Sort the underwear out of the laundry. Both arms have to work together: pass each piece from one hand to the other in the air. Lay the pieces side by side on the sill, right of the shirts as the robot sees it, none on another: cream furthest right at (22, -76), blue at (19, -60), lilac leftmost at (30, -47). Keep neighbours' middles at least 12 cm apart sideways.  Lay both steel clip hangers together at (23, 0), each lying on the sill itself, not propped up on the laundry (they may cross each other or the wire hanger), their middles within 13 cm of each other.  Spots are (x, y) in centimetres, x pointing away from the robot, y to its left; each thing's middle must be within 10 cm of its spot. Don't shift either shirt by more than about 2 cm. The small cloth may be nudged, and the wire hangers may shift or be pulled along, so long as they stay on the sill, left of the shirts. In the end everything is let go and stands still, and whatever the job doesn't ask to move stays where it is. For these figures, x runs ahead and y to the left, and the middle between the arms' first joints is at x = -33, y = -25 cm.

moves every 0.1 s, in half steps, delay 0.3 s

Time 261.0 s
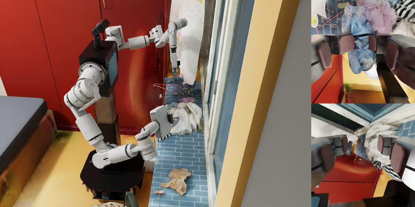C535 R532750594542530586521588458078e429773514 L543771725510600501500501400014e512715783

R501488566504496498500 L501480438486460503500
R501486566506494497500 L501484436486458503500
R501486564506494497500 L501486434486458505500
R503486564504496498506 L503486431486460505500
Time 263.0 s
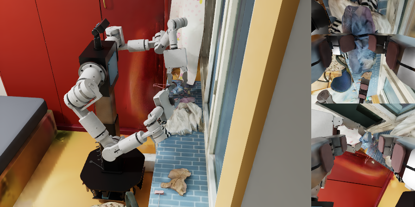C535 R533743631536519591530590469084e438780532 L545757672514595473595480477014e511714751

R513520533503502510500
R520528552506504515500
R525534564508504521500
R523526564505500512500
R520518560
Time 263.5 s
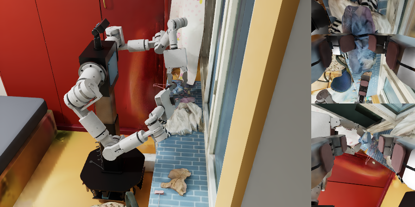C535 R536747638537520591523593470084e438781536 L545757672514595473595480477014e511714751

R520514560
R520512560
R515510549500500500492
R512508539500500500492
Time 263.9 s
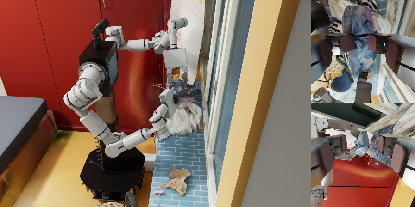C535 R541752651536520591517595473084e440782543 L545757672514595473595480477014e511714751

R506504523500500500474
R501502512500500500475
R503502508500500500472
R503502508500500500475
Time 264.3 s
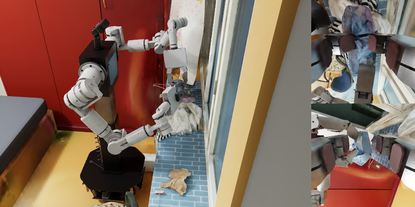C535 R544754659536520591517595473050e442782548 L545757672514595473595480477014e511714751

R503502512500500498489
R505502514500500498488
R505502512
R503500510
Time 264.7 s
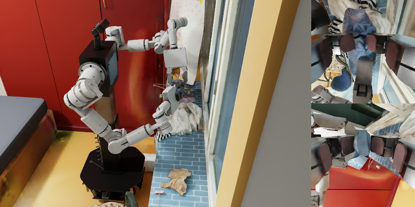C535 R545754661536520591517595472006e443782550 L545756671514595472595479477014e511714751

R503500508
R503500508
R502500504
hold
